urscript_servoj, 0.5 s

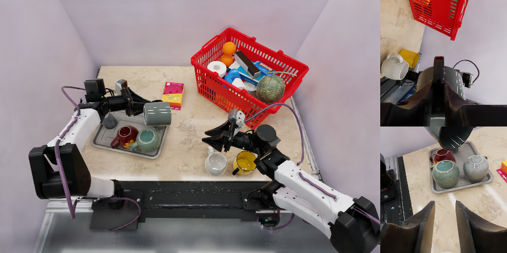R joints 32 50 21 29 -38 9, 194 -52 230, 34 94 -2, 93 -34 -17, 30. L joints 6 83 56 -13 67 -63, 320 167 249, 37 -89 -27, 29 -16 94, 14. Camera -108 11 855, 48 0 -88, 0 -100 0
servoj([0.5626, 0.8768, 0.3636, 0.5126, -0.6650, 0.1649]) # right
rq_move(167) # right
servoj([0.0997, 1.4435, 0.9708, -0.2349, 1.1619, -1.1040]) # left
rq_move(213) # left

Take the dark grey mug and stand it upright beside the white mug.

servoj([0.4882, 1.0963, 0.4053, 1.0260, -0.9394, 0.3438]) # right
servoj([-0.0427, 1.4658, 0.8451, 0.2507, 1.3022, -1.5638]) # left
rq_move(255) # left
